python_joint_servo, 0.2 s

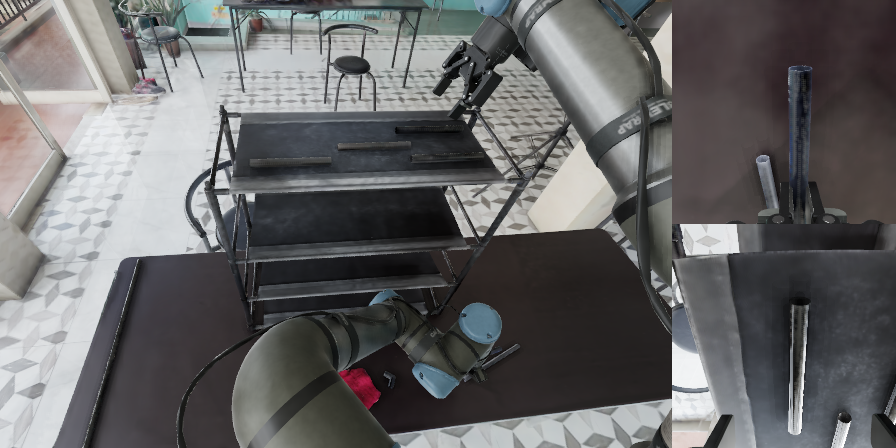R joints -86 -114 -51 -102 116 95, 660 -318 610, 0 42 -91, -100 0 0, 87. L joints -146 -152 -70 -34 84 -160, 326 -431 63, 6 -24 -97, 98 22 0, 11. Camera 74 -4 945, 65 -13 -75, -13 -99 6
right.servo_j([-1.497, -1.985, -0.893, -1.783, 2.032, 1.651])
right.gripper.move(0.087)
left.servo_j([-2.556, -2.653, -1.215, -0.593, 1.461, -2.793])
left.gripper.move(0.011)

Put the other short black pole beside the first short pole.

left.servo_j([-2.626, -2.746, -1.021, -0.689, 1.456, -2.794])
left.gripper.move(0.000)
